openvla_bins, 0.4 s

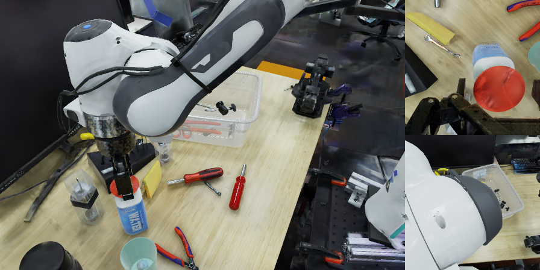R -164 104 673, 0 74 67, 25 65 -72, 79. Camera 690, 0 -74 -67

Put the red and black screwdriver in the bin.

175 98 155 128 128 128 230
